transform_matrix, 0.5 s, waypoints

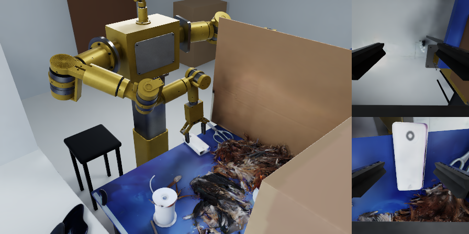R 262 56 52, 2 10 -99, 15 98 10, 90. L 349 489 143, 0 2 -100, 1 -100 -2, 91. Camera 1036 -784 966, -61 55 -56, 67 74 0
right matrix: -0.989 0.146 0.018 0.262 0.147 0.984 0.102 0.056 -0.003 0.104 -0.995 0.052; gripper: 0.090
left matrix: 1.000 0.006 -0.002 0.349 0.006 -1.000 0.022 0.489 -0.002 -0.022 -1.000 0.143; gripper: 0.091

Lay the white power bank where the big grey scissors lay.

right matrix: -0.990 0.137 0.017 0.262 0.138 0.986 0.094 0.061 -0.004 0.095 -0.995 0.014; gripper: 0.091
left matrix: 1.000 0.006 -0.001 0.349 0.006 -1.000 0.021 0.489 -0.001 -0.021 -1.000 0.143
